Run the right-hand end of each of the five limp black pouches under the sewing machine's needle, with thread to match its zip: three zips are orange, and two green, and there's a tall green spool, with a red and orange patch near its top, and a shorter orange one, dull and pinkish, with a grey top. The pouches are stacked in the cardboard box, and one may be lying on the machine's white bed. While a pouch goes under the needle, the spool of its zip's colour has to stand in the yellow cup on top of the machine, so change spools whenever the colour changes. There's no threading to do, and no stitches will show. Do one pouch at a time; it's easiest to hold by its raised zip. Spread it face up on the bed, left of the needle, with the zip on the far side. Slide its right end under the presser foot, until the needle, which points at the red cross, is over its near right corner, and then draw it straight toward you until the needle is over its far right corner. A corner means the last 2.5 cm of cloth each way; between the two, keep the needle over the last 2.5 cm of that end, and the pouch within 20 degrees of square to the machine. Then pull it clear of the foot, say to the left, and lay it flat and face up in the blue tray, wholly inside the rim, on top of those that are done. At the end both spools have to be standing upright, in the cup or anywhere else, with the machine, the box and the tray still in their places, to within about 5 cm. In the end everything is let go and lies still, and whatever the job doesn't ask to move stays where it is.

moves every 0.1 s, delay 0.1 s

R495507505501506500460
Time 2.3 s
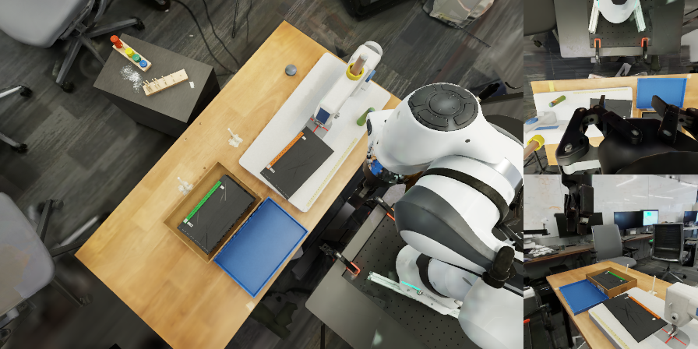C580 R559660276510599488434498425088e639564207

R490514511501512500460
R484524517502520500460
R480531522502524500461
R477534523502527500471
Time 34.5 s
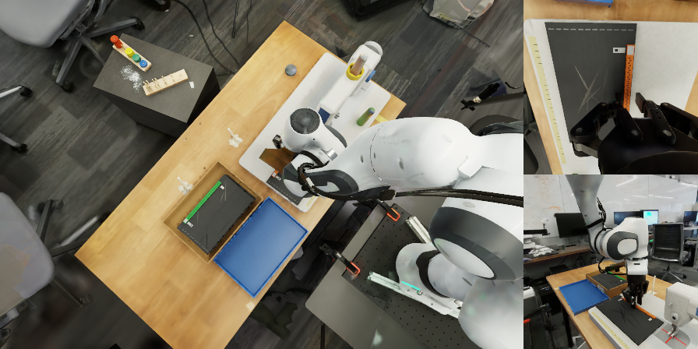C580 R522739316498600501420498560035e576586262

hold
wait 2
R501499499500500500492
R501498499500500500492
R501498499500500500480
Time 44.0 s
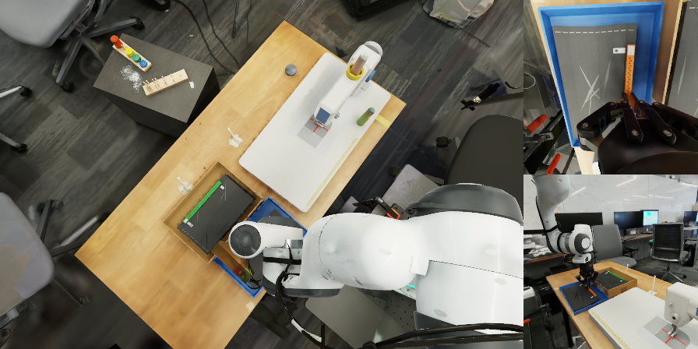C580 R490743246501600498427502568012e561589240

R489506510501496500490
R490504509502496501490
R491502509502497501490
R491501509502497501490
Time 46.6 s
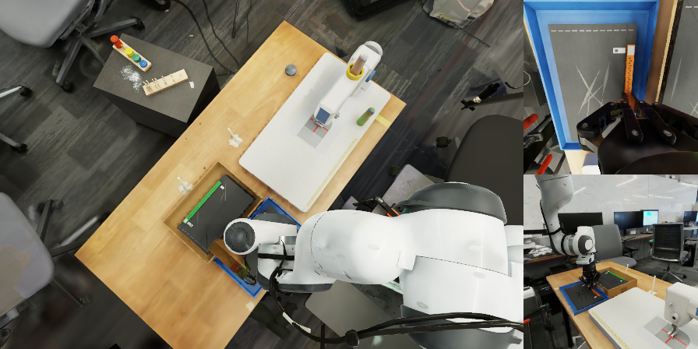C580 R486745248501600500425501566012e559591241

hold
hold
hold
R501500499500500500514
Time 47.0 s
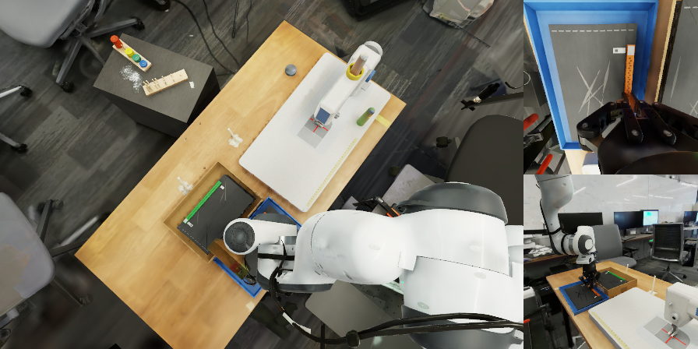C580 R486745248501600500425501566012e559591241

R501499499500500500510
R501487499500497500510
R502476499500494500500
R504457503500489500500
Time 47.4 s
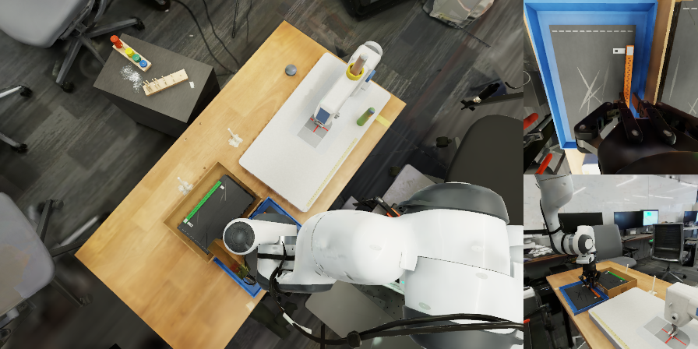C580 R486744248501600500424501565022e561590241

R508441506500485500500
R520437522500481500500
R531439536500479500500
R540446547499479500500
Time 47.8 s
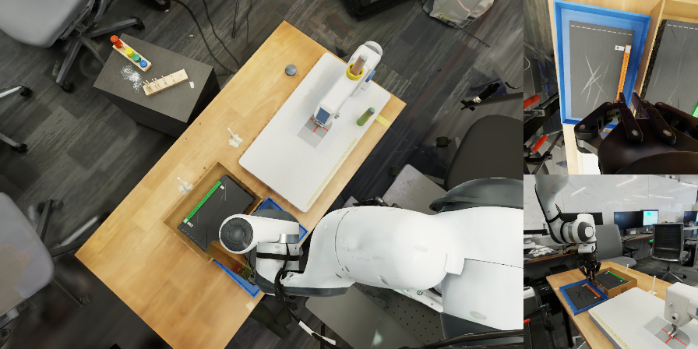C580 R487729252501600500415501553022e569582241

R544451551499479500500
R544454551499479501500
R543455549499478501500
R541455547499478501500
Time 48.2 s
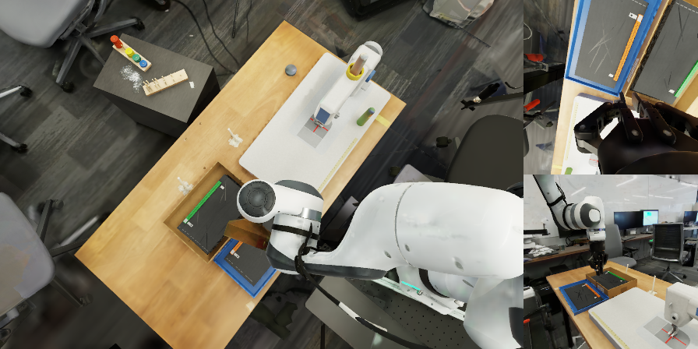C580 R499714270502600501406501533022e583572243

R540454547499478501500
R538454547499478501500
R537454548499478501500
R537454549499478502500
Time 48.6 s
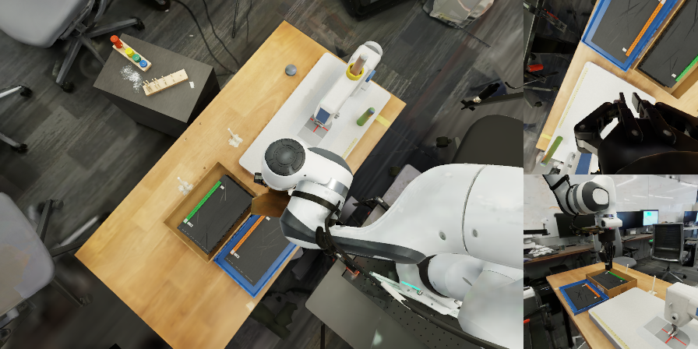C580 R511700286502600501401502511022e595566240

R536454551499478502500
R536454552499478502500
R534454553499478502500
R531454554499478502500
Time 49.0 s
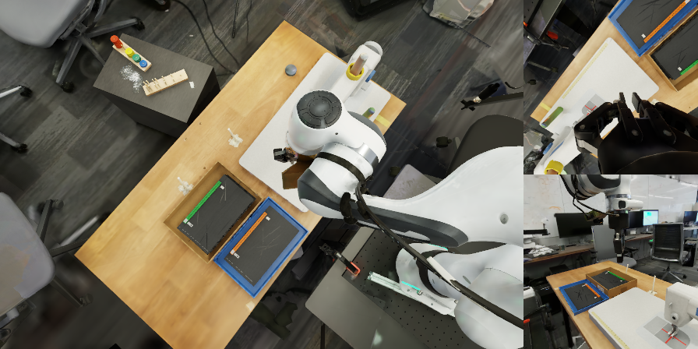C580 R524687302502600500401502489022e604563237

R529454555499478502500
R525460551499480502500
R521465547499482502500
R517472543499484502533
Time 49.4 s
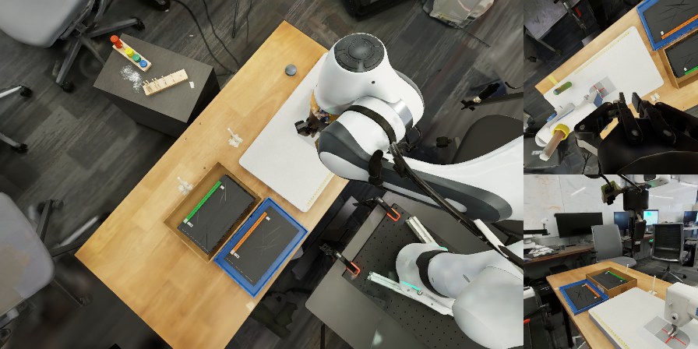C580 R536674317502600501405502468022e609562235

R515477541499486502534
R515482542499486502530
R516487544499487502520
R517493547499487502512
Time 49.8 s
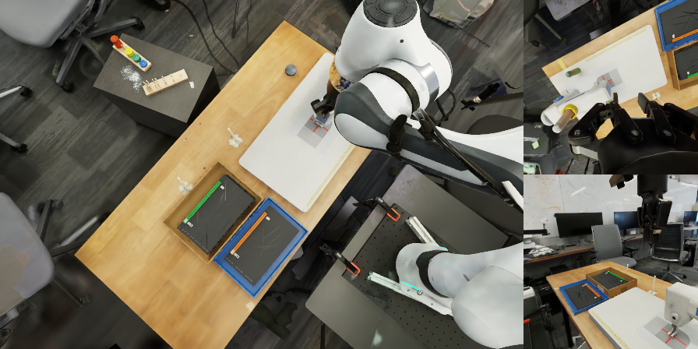C580 R544666328502600501411502454049e611562236

R517498549499487502500
R516502550499486502500
R516504551499486501500
R516505552499487501500
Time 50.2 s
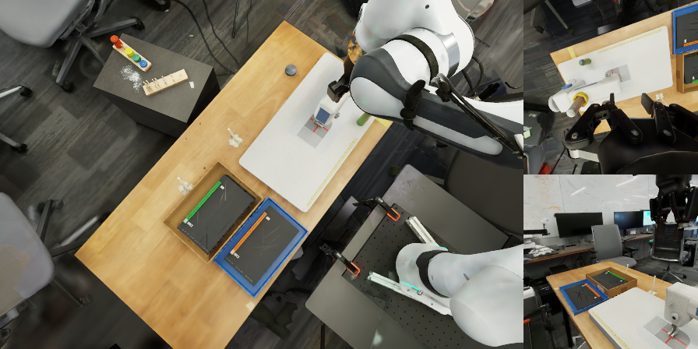C580 R552664339501600501418502442056e611563240

R516505553499487501500
R516505553499487501500
R517505553499487501500
R517505554499486501500
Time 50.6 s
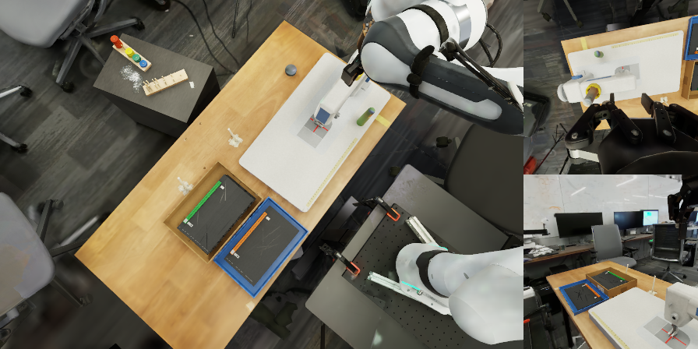C580 R560664351502600501427502432056e610564246

R517506554500486502500
R516513553500488502500
R514519549500491501500
R507519539500494501500
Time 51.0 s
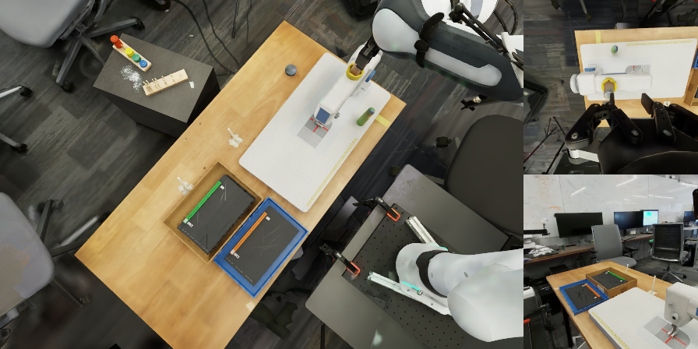C580 R567664361501600501435501424056e609567252

R500524529500497501500
R496526522
R494527519
R494525519
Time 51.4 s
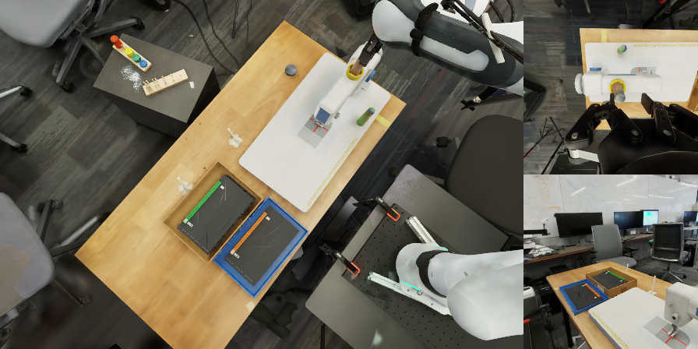C580 R571670367501600498439500421056e608570258

R495522520503499502500
R495520519503499502500
R495518518503500502500
R495518517503500502500
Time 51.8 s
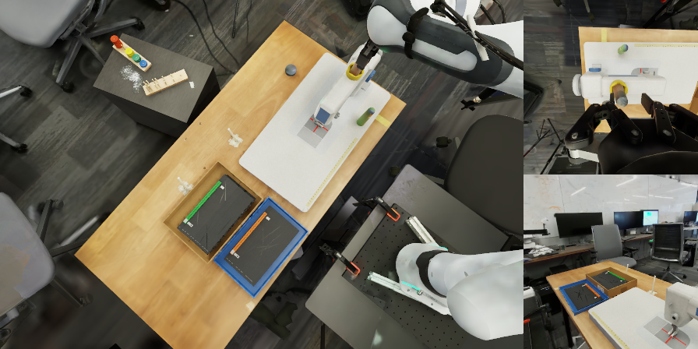C580 R571674367502600497439499421056e607571260

R494518516503500502500
R495518516503500502500
R495516516503500502500
R495513515504500502500
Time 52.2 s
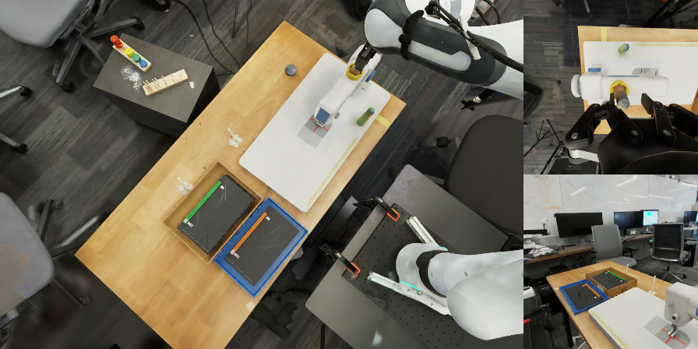C580 R571676368502600497439499421056e606572262

R495510515504500502500
R495509514504500502500
R496509514503500502500
R496509513503500502500
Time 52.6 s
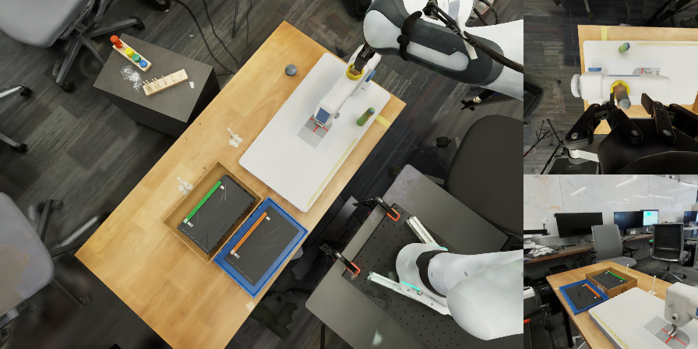C580 R571677368501600498439499421056e606572262

R497508511
R497506508
R497503505
R497500503
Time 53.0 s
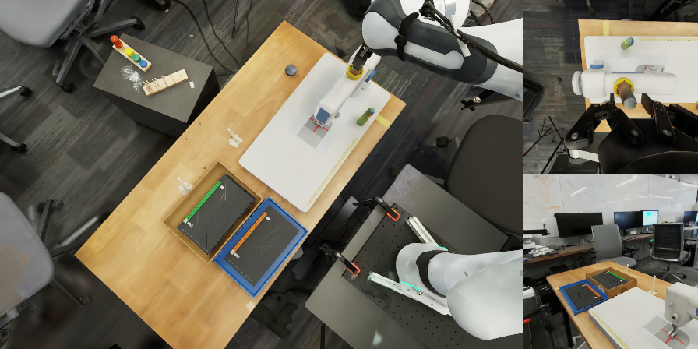C580 R570680371500600500439500421056e605573263

R497498502
R498497501
R499498500
hold
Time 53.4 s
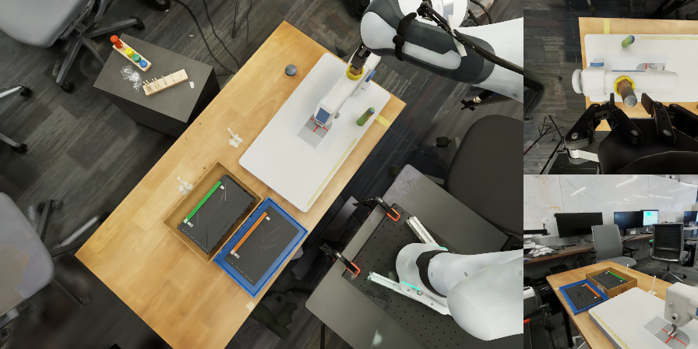C580 R569680372500600501439500421056e605573264

hold
hold
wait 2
R502500498500500499483
R504500497500500499483
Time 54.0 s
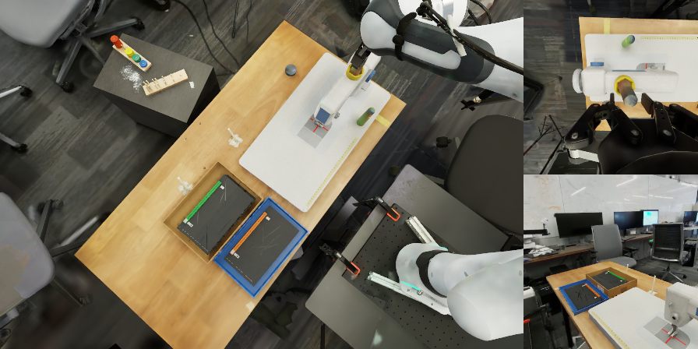C580 R569680372500600501439500421054e605573264

R504500497500500499460
R504500497500500499460
R503500497500500500461
R502500496500500500467
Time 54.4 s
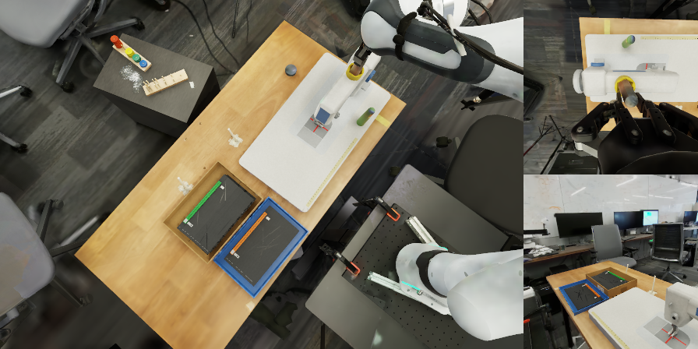C580 R570680372500600501439500421029e605573264

R502500496500500500474
R502500496500500500474
R502500496500500500474
R502500496
R502500496
R502500497
R502500498
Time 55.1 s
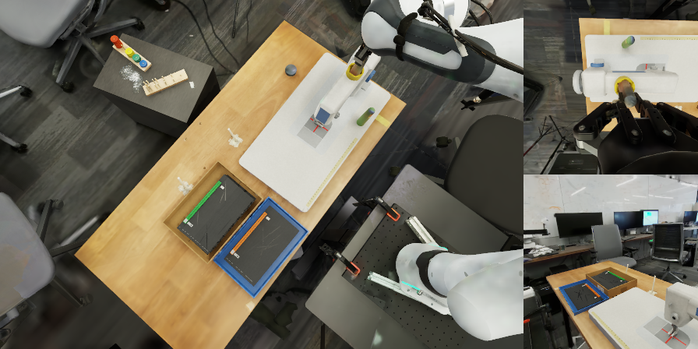C580 R570680371500600500439500421025e605573263

R501488499
R501477500
R510469498
R519464497
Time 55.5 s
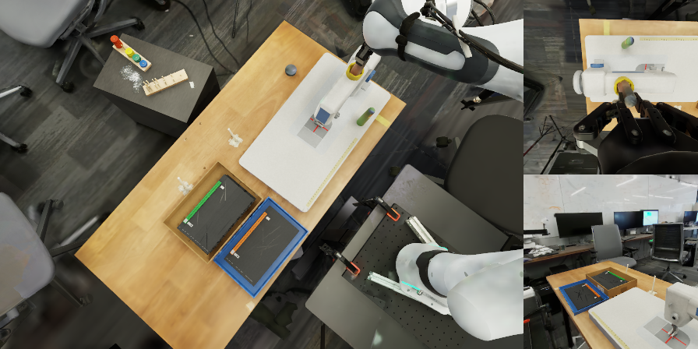C580 R570678371500600501439500421025e606572262

R533475495
R543489493
R547503492
R546511491
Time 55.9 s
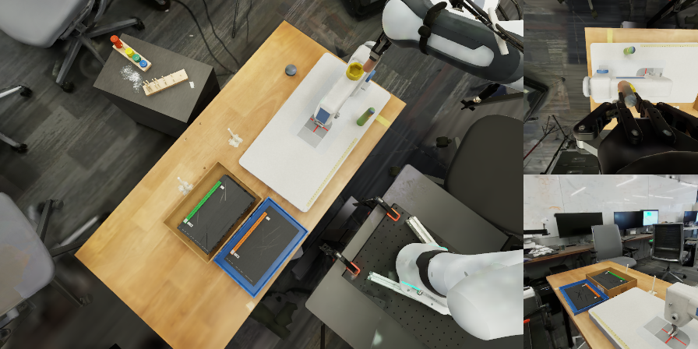C580 R579672369500600501439500421025e609569258

R541518493
R537522496
R531528498
R526531500
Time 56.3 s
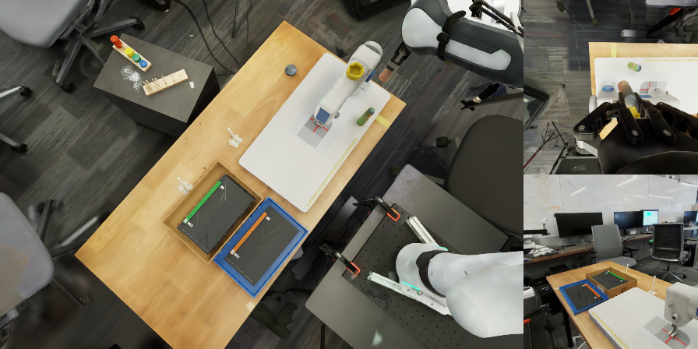C580 R593678366500600498439499421025e612568257

R520535502
R515539504
R510543507
R507547509
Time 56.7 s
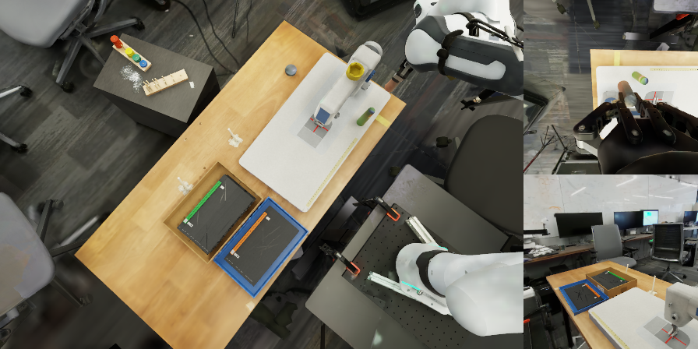C580 R600688363501600499439500421025e613568258

R504548512
R501549513
R499549514
R497546514
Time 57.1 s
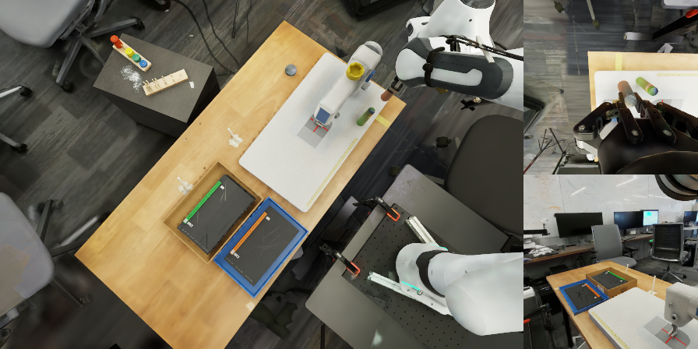C580 R602703362501600499439500421025e612572264

R497535515
R496530515
R495524515
R494522515
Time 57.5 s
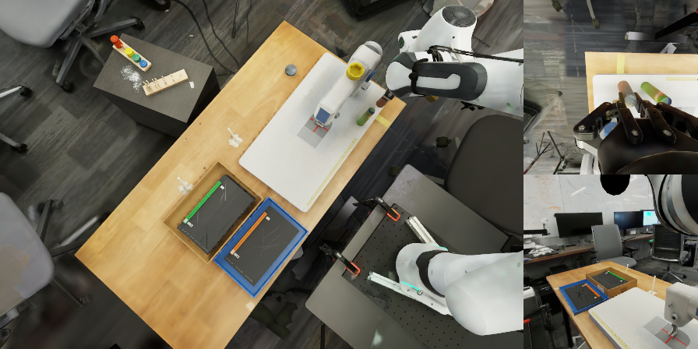C580 R603715361502600499439500421025e610576270

R493520515
R493517515
R493512515
R494510516
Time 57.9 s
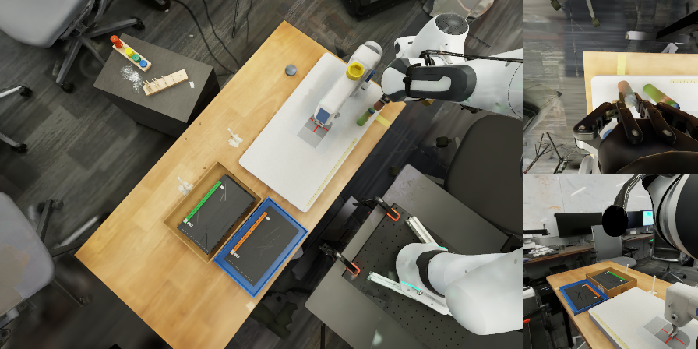C580 R603720361502600499439500421025e609578272

R494510516
R494511516
R493512516
R493512516
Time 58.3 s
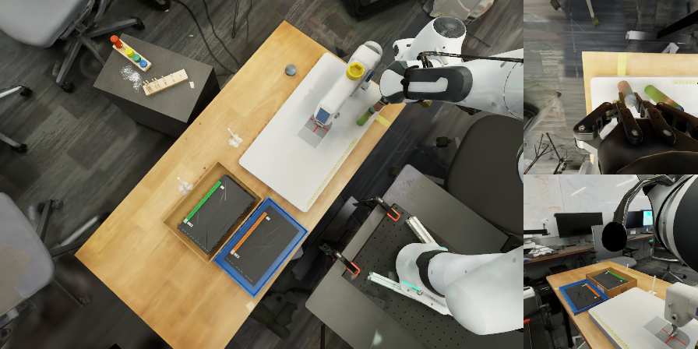C580 R603722361502600499439500421025e609579274

R493509516
R493506516
R493504517
R493503517
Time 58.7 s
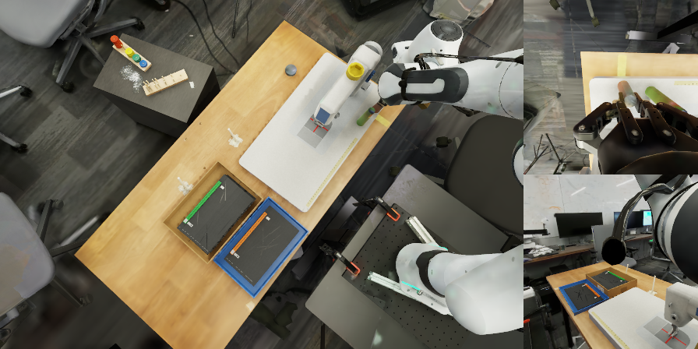C580 R603724361502600499439500421025e609580275

R493503517
R493503517
R495503515
R497503510
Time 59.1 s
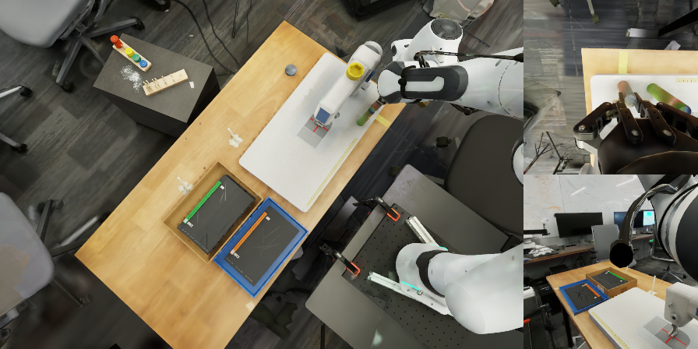C580 R603724363501600500439500421025e609581275

R498503505
R499501502
hold
R500499498
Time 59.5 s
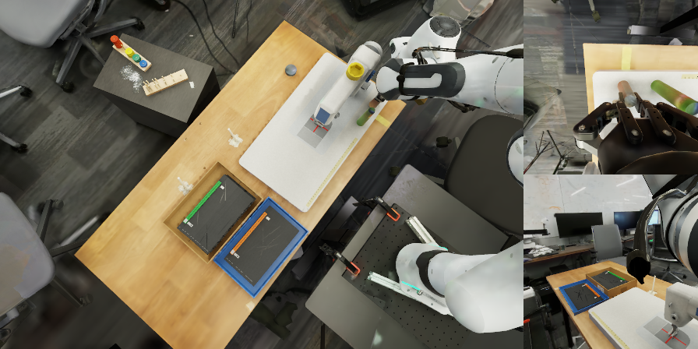C580 R602725366500600501439500421025e609582277

R500499498
R500499498
R500499498
R500499498
R500499498
R500499498
R500499498
R500499497
R500499498
R500499497
R500499498
R500499498
R500499498
R500499498499500499521
R500499498499500499521
R500499498499500499521
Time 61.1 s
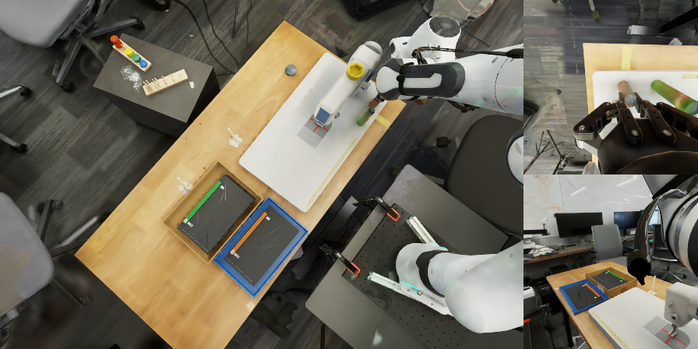C580 R602725366500600501439500421025e609582277

R501499498499500499513
R501498499
R502498499
R502498499
